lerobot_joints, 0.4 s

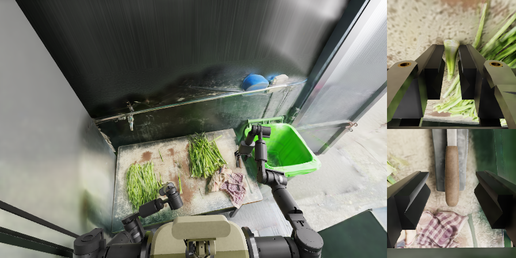R joints -27 88 106 -39 -14 100 -6, 597 -367 88, 0 0 -100, -9 -100 0, 44. L joints 52 100 -24 -87 -1 116 84, 432 217 20, 41 28 -87, -56 83 1, 14. Camera -60 30 1245, 64 -4 -77, -5 -100 1
{"right_j1.pos": -27.1, "right_j2.pos": 88.0, "right_j3.pos": 105.6, "right_j4.pos": -38.6, "right_j5.pos": -13.6, "right_j6.pos": 100.3, "right_j7.pos": -6.3, "right_grip.pos": 56, "left_j1.pos": 51.8, "left_j2.pos": 99.8, "left_j3.pos": -24.2, "left_j4.pos": -86.9, "left_j5.pos": -1.3, "left_j6.pos": 116.0, "left_j7.pos": 84.3, "left_grip.pos": 17}

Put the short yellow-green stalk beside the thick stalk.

{"right_j1.pos": -27.1, "right_j2.pos": 88.0, "right_j3.pos": 105.6, "right_j4.pos": -38.6, "right_j5.pos": -13.6, "right_j6.pos": 100.3, "right_j7.pos": -6.3, "right_grip.pos": 59, "left_j1.pos": 51.3, "left_j2.pos": 100.1, "left_j3.pos": -24.4, "left_j4.pos": -87.2, "left_j5.pos": -1.6, "left_j6.pos": 117.0, "left_j7.pos": 84.5, "left_grip.pos": 17}
